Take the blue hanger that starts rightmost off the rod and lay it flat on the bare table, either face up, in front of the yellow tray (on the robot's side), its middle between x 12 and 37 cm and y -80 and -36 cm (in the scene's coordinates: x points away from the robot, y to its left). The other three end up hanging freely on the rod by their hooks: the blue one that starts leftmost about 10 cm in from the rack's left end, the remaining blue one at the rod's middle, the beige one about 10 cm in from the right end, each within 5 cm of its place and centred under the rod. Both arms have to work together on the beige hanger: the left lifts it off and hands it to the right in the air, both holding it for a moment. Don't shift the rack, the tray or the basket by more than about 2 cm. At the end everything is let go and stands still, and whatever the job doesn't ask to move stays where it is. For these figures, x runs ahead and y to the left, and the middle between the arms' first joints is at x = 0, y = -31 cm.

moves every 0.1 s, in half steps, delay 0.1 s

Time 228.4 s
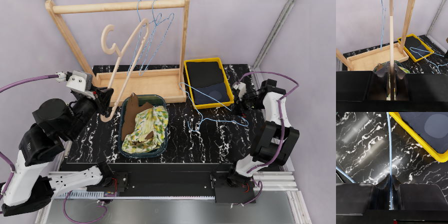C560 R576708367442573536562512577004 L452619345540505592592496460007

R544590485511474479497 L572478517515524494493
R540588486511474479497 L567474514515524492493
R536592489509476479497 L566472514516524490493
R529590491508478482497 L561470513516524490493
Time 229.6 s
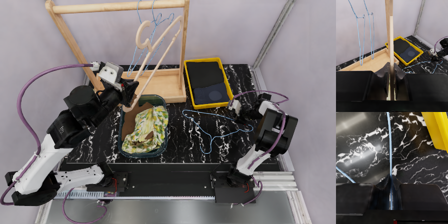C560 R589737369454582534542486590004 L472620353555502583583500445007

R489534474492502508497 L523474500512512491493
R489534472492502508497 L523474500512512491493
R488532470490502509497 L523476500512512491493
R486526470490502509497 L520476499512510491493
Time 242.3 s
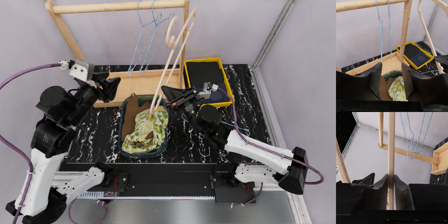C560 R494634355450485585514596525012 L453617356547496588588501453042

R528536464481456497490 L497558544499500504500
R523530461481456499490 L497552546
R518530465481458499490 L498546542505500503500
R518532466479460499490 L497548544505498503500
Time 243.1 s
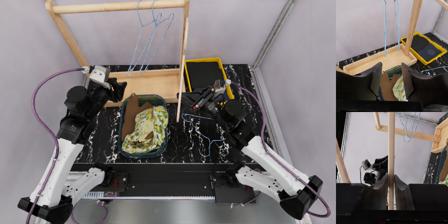C560 R507639351427494569508598517012 L452640370543503590590502457042

R521518468482464502490 L496550549505496503500
R525518467482462502490 L500548558505496505500
R524514463482462502490 L503538559507496504500
R524514465482464502490 L503530561509494504500
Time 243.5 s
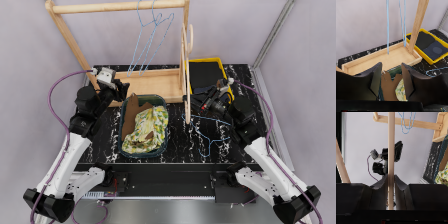C560 R512641349419497559506599513012 L452650378542505591591503458042

R518514465482468502490 L505516559507494502500
R512512466484470502490 L505500550508496500500
R511512470486474501490 L503486543508496500500
R511510477486480503490 L501478535508496500500
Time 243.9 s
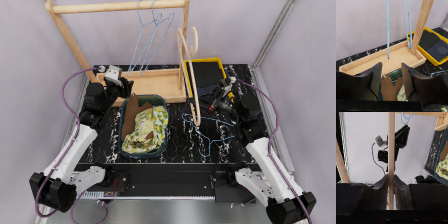C560 R516641346413499549504599509012 L454656386541506591591504458042

R508510482486484503490 L499472529510496499500
R506508484488486503490 L499466527510496499500
R507504488490488502490 L498462525510496498500
R508502490492490502490 L498462525510496498500
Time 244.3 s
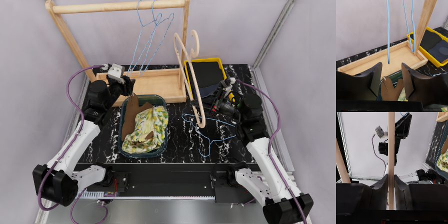C560 R518643344410500544503600506012 L455658390541507591591504459042

R508502492492490502490 L500464525510496498500
R505502495492492502490 L499468521508496498500
R503502495492494502490 L498468515508496498500
R500502498492496502490 L496468509508496498500
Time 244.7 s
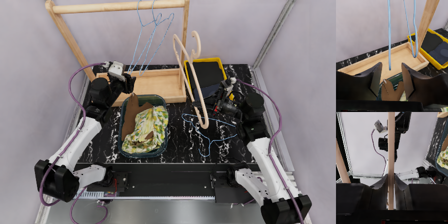C560 R519643343409501541503600505012 L456657392540506591591504459042

R500502500494498501490 L496466507508498498500
R500502502494498501490 L497468505508498498500
R500502502494498501490 L497468505508498498500
R501502504494500501490 L497474505506498499500
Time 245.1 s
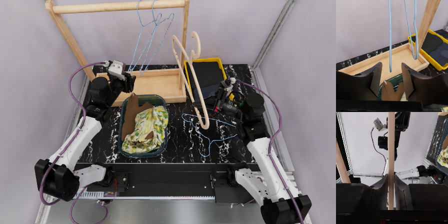C560 R519643342408501539503600505012 L455656393540505592591505460042

L497484505
L497496503
L499504502
L498506500
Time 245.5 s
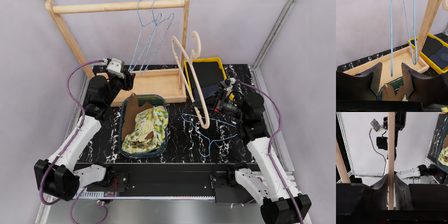C560 R519643343408501539502600502012 L455653393540502592592505460042

L498504500
L498504500
L500504500
L498504500
hold
L498504500
hold
L502504500
L502504500
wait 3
L500502498500500502460
L500502498500500502460
L500502498500500500473
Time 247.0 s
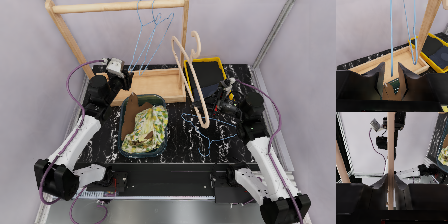C560 R519643343408501539502600502012 L455653393539502592592505461015

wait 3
L497488495
L491474490
L469468485500492500497
L447462478500486500497
L419466475500476500497
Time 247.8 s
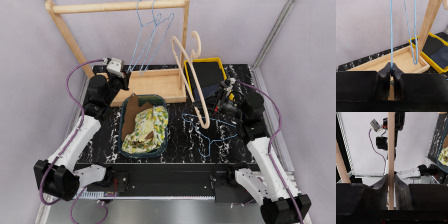C560 R519643343408501539502600502012 L454652393539503592592506461003

L404468473502470500497
L411472475504470499497
L414478476504470499497
L412488477502470500497
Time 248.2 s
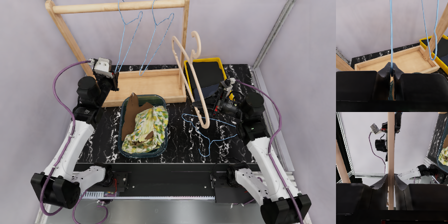C560 R519643343408501539502600502012 L441649390525503597596506474003

L415498480500472500497
L412504479498470499497
L417510480496472499497
L421512481496474499497
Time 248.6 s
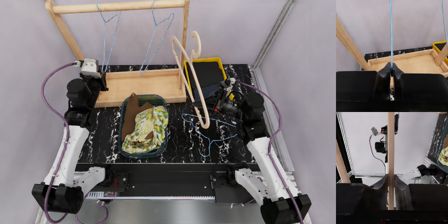C560 R519643343408501539502600502012 L427646388511501599599506489003

L445512485498482499497
L456516488498486499497
L465518490498488499497
L463518491498488500497
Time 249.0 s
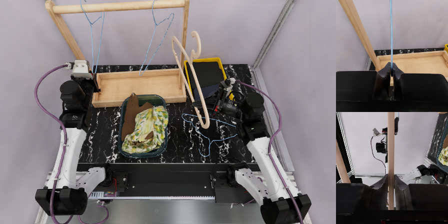C560 R519643343408501539502600502012 L418647386500502600600506500003

L465514490500488500497
L477508491502492500497
L486508493
L491508496
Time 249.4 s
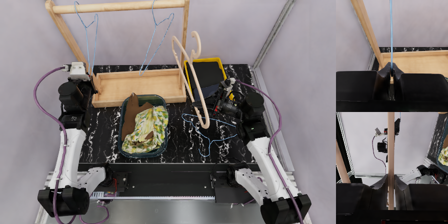C560 R519643343408501539502600502012 L413650385495504600600506504003

L491510498
L492506500
L494508500
L496508499
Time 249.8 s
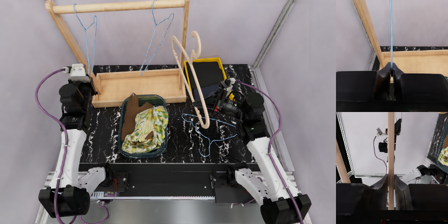C560 R519643343408501539502600502012 L412652386494504600600506506003

L498506499502500500540
L497504497502500500540
L497504497500500500540
L497504497500500500510
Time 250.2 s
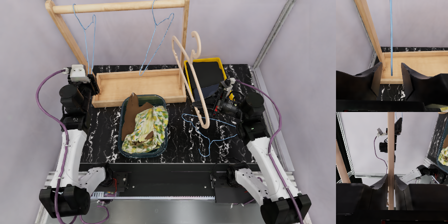C560 R519643343408501539502600502012 L411653386493503600600506506042

L499504496500500500506
L501504498
hold
hold
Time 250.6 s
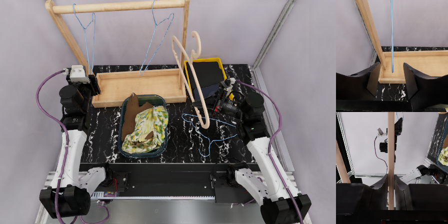C560 R519643343408501539502600502012 L411653385493503600600506507050

hold
hold
hold
hold
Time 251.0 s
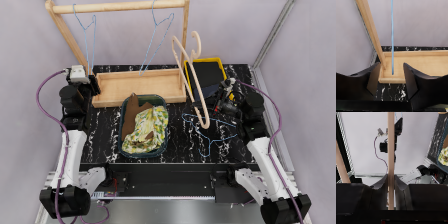C560 R519643343408501539502600502012 L411653385493503600600506507050

hold
L503498470
L506498441
L507498436
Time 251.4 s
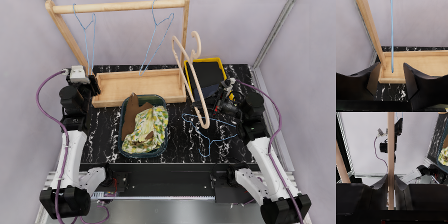C560 R519643343408501539502600502012 L411653384493502600600506507050

L527502435498506499500
L546516445493512498500
L544538460485512498500
L562540482484518496500
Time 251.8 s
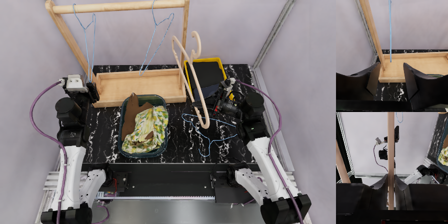C560 R519643343408501539502600502012 L415648373497496600600506503050

L568534501484518496500
L584532514486522495500
L564532517486516495500
L557528523486512495500
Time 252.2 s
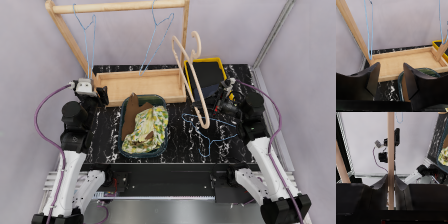C560 R519643343408501539502600502012 L428649371511497599599506489050

L560520526490512494500
L576514530492516494500
L564502525496514493500
L560492526500512492500
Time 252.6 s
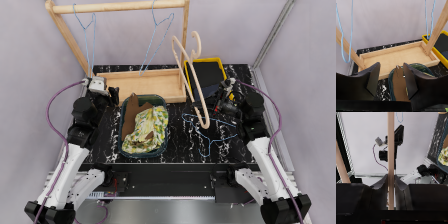C560 R519643343408501539502600502012 L440654374522503598597505478050

L565484527502512491500
L582472529506516490500
L566470525506514490500
L562466532508512490493
